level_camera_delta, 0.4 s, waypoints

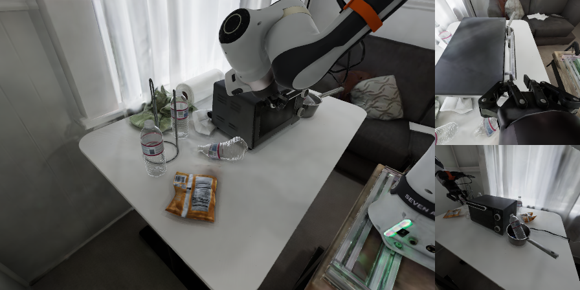R 205 321 614, 50 71 50, 70 0 -71, 36. Camera 530, 4 63 77, 100 -7 0

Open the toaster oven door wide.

R520507481512501511499
